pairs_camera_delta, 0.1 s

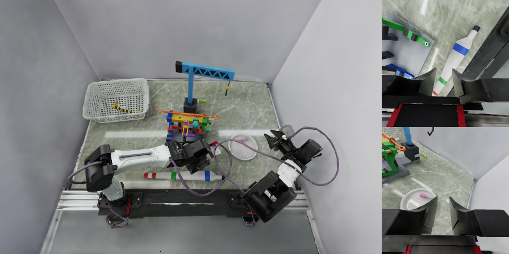R 374 30 894, -45 -71 54, 85 -53 1, 33. L 21 171 879, 41 21 89, 42 82 -39, 46. Camera 952, 2 -50 -86

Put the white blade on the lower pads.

R: position x=+0 y=+0 z=+0 rotation rx=+0.0 ry=+0.1 rz=+0.0 grip=-1 | L: position x=+27 y=+29 z=-3 rotation rx=-7.8 ry=-1.6 rz=+14.1 grip=-1
